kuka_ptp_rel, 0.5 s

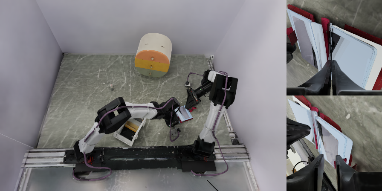R joints -16 133 91 -85 -40 -48, 283 -293 30, -27 75 -61, 19 -58 -79, 19. L joints -66 128 88 -12 14 95, 224 -213 24, 2 -65 -76, -26 73 -63, 0. Camera -175 35 938, 51 -5 -86, -3 -100 4

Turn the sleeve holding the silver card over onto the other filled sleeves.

R: PTP_REL {A1 0.12, A2 -0.06, A3 -0.22, A4 0.29, A5 -0.08, A6 0.13}
R: GRIP(19.5)
